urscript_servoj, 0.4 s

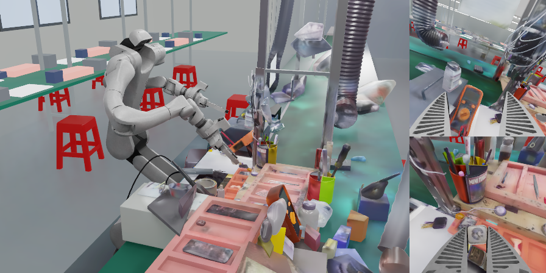R joints -38 -57 -51 -131 100 -43 -54, 512 -61 115, 58 29 -76, 42 -91 -3, 41. L joints 141 -18 -11 -168 -18 31 -10, 358 275 242, 94 3 -35, 15 -94 31, 119. Camera 964 -1731 859, -32 88 -34, 94 34 0
servoj([-0.6599, -0.9975, -0.8953, -2.2852, 1.7390, -0.7455, -0.9457]) # right
rq_move(169) # right
servoj([2.4543, -0.3223, -0.1837, -2.9361, -0.3098, 0.5386, -0.1800]) # left
rq_move(3) # left

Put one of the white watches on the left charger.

servoj([-0.5957, -1.0795, -0.8436, -2.2190, 1.7936, -0.8016, -0.8684]) # right
rq_move(183) # right
